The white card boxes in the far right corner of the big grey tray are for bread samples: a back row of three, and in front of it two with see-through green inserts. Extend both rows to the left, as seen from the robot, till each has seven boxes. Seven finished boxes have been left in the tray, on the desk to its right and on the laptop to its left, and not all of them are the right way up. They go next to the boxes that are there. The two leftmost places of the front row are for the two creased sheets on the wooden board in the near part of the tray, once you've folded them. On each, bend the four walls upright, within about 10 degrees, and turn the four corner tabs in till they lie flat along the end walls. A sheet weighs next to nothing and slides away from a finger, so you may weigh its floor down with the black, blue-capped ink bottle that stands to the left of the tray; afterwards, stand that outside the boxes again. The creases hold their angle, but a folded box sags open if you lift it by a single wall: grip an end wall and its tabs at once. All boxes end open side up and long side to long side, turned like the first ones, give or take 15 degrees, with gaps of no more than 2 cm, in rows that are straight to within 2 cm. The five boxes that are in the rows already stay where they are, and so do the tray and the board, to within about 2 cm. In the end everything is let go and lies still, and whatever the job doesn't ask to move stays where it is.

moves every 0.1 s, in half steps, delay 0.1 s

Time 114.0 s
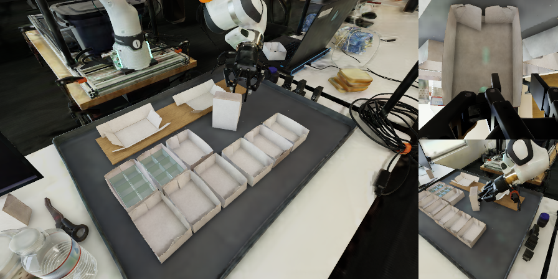C546 R522595389479555419597502477038e462465459

R511542472504500493500
R515534484503500494500
R516526491501498493462
R518524495501498493462
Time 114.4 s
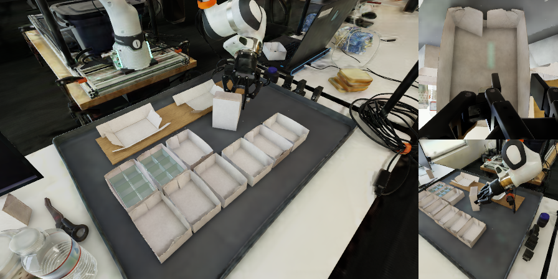C546 R521598385479556420597503476036e464467456

R517522496503498494466
R514522496503500494476
R514522496503500494487
R514522496503500494500
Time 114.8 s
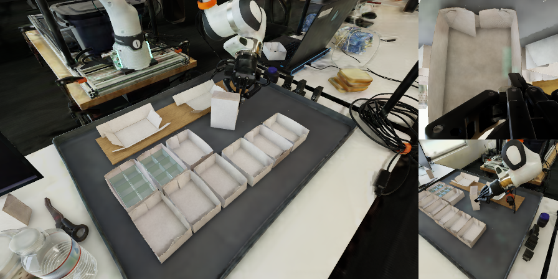C546 R521598385479556420597502477003e464468456

R513522498503500494500
R508520500
R503520500
R501520501
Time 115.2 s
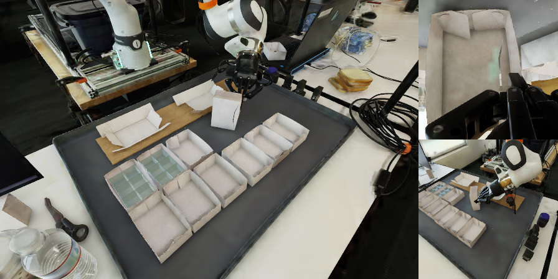C546 R523598385480556420597500477002e464468456

R500520500
R500520500
R500506500
R500492500
R500462500
R499434501
R497428503
R493432505
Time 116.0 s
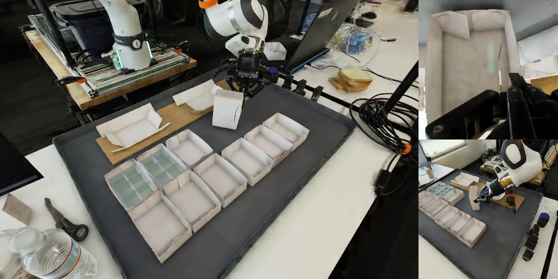C546 R524596384481556420597499477002e463467456

R486452509
R481470512
R478482515504500504498
R478486515504500504498
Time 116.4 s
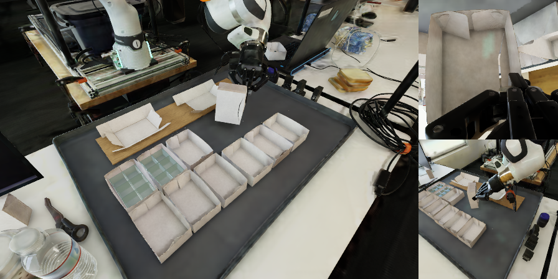C546 R525590383482556419597498477002e461464458

R484486512
R488486508
R495490503
R499496501
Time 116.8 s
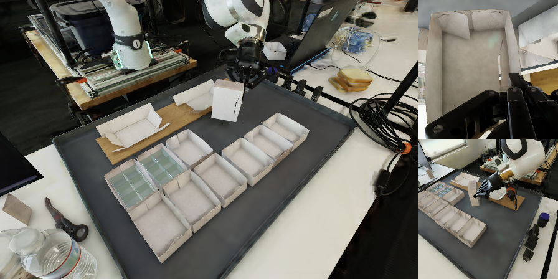C546 R523589384481557420597500477002e459463459

hold
R503504500
R503506500
R504504498
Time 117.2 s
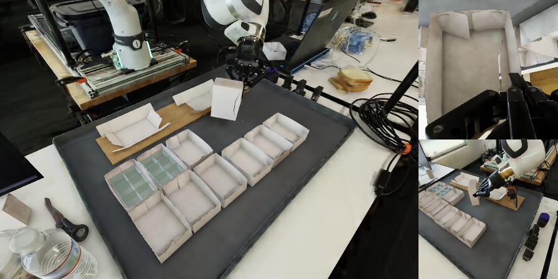C546 R522588385481557420597500477002e458462459

R503504497
R503504497
R503504497
R504504498
R504504498
R504504498
R504504498
R504504498
R504502498
R504500498
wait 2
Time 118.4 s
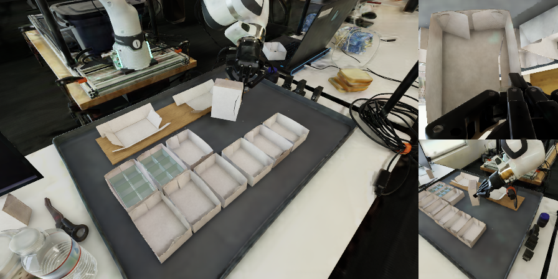C546 R522589385481558420597500477002e458462459

hold
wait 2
R497502497509500505498
R494504495516498509498
R489508488541490520498
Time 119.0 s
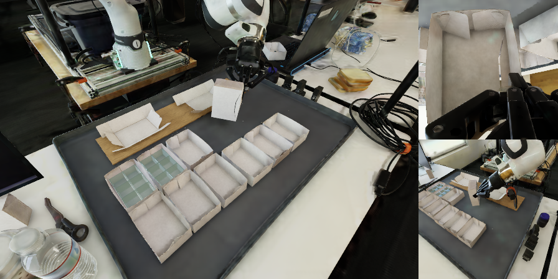C546 R523589385481558421597501477002e458462458

R483508480561484528498
R479504473577480531498
R483494474561480522498
R485492478562478521498
